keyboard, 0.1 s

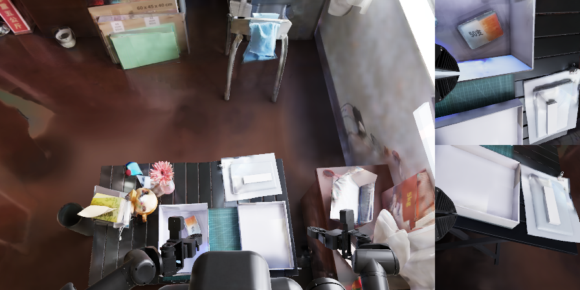R 369 1360 258, -56 72 40, 82 48 31, 0. L -80 1323 225, 37 82 43, 93 -34 -14, 4. Camera 1485, 0 90 43, 100 0 0

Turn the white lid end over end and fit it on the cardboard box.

R> a4 f4 s1 L> d16 r1 w1 e1 l2 x4
